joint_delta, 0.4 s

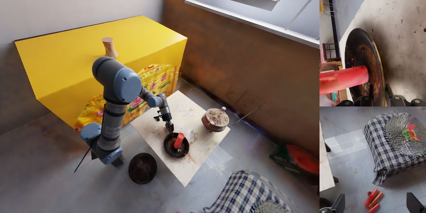R joints -71 -53 -112 -78 82 17, 370 -358 421, 46 2 -89, 1 -100 -2, 88. L joints -63 -117 -119 -71 42 226, 494 185 27, -2 -85 -53, 1 53 -85, 20. Camera 220 -105 858, 28 55 -79, 92 -38 6

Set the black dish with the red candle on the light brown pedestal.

L505484508468484531486
